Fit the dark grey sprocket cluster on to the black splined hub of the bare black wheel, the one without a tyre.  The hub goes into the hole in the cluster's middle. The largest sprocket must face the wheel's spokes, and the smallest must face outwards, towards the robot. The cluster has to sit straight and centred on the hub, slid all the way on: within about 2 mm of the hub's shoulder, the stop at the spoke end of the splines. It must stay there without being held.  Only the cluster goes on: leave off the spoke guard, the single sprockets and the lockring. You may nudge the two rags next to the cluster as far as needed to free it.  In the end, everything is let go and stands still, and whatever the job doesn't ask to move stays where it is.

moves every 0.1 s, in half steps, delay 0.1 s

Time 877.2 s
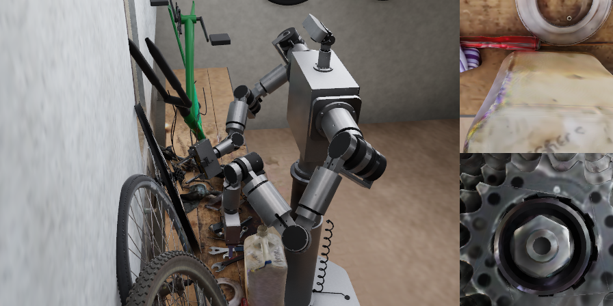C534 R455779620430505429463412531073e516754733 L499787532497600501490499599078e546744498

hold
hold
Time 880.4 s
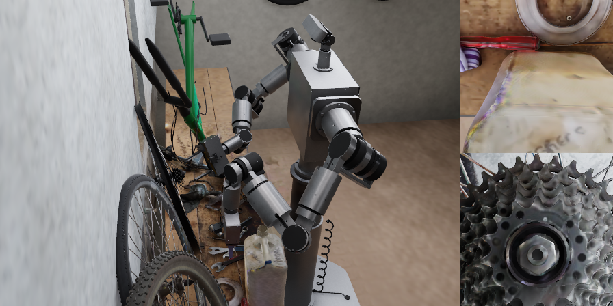C534 R467775623430504429464412530078e518758739 L499787532497600501490499599078e546744498

R546490519
R528494512
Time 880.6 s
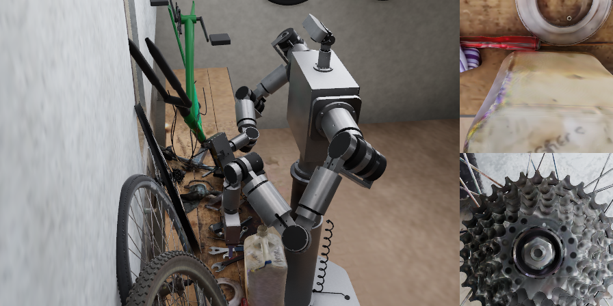C534 R472774625430504429464412531078e519759741 L499787532497600501490499599078e546744498

R511498505
hold
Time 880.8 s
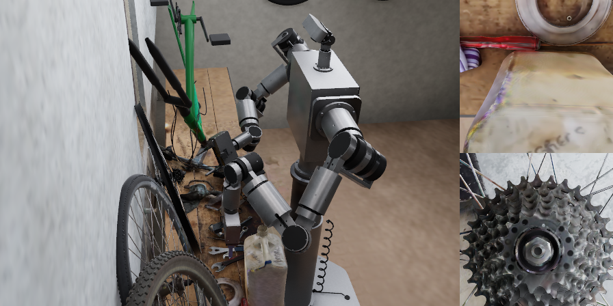C534 R474773626430504429464412531078e519760742 L499787532497600501490499599078e546744498

hold
hold
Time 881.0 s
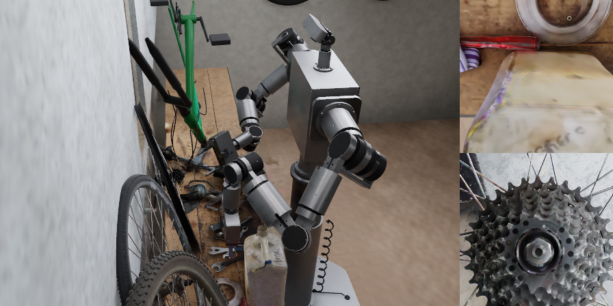C534 R474773626430504429464412531078e519760742 L499787532497600501490499599078e546744498

hold
hold
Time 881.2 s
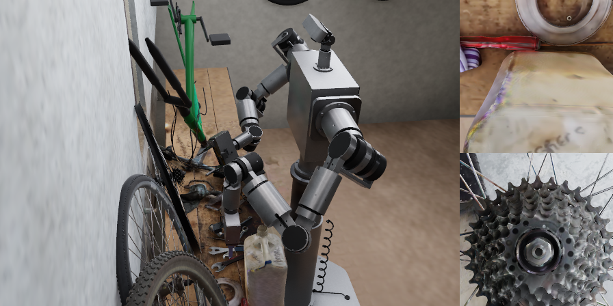C534 R474773626430504429464412531078e519760742 L499787532497600501490499599078e546744498

hold
hold
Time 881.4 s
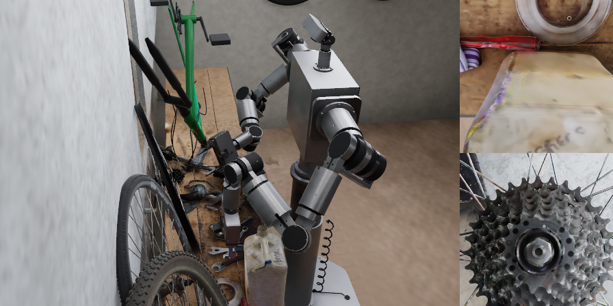C534 R474773626430504429464412531078e519760742 L499787532497600501490499599078e546744498

hold
hold
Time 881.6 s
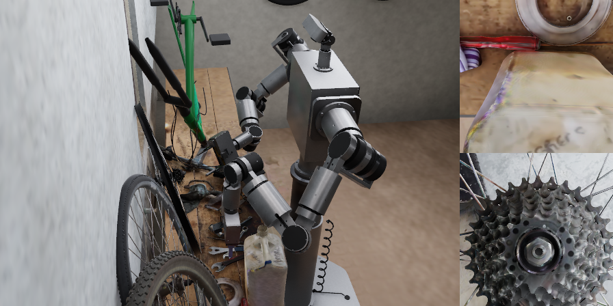C534 R474773626430504429464412531078e519760742 L499787532497600501490499599078e546744498

hold
hold
